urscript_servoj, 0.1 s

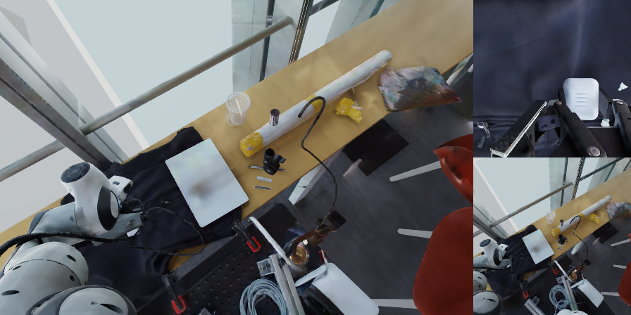R joints 47 64 -35 -93 51 126 -5, 563 180 40, -24 5 -97, 15 99 2, 43. Camera 231 -21 967, 34 -24 -91, -57 -82 0
servoj([0.8170, 1.1115, -0.6106, -1.6231, 0.8969, 2.2036, -0.0940])
rq_move(130)

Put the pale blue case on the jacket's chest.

servoj([0.8021, 1.1538, -0.6077, -1.5672, 0.8830, 2.1762, -0.0588])
rq_move(68)
